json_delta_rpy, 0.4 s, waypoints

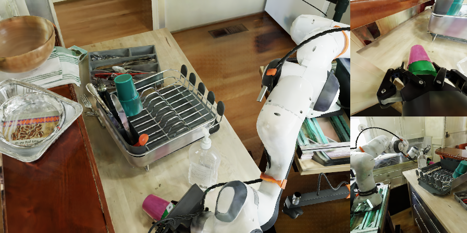R 626 471 32, 59 -57 -57, -70 -72 0, 84. Camera 644 981 1035, -7 -67 -74, -99 11 0

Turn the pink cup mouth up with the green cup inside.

{"arm": {"position": {"x": -1.1, "y": -0.6, "z": -1.3}, "rotation": {"roll": 0.0, "pitch": 0.3, "yaw": -0.1}, "grip": 0.53}}
